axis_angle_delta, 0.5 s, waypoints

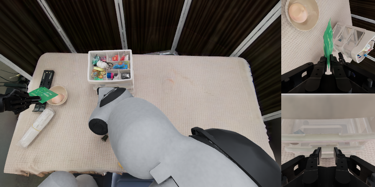R 466 132 102, 66 3 -75, 5 -100 0, 28. L 381 460 215, 37 -68 -63, 57 -37 73, 7. Camera 176 -26 847, 37 3 -93, 4 -100 -1

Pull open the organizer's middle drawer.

right position: 0.7 0.9 -1.0; rotation: 0.14 0.90 0.42 1.4; gripper: 5.5
left position: 1.6 -2.1 1.4; rotation: 0.16 0.90 0.41 7.9; gripper: 0.0
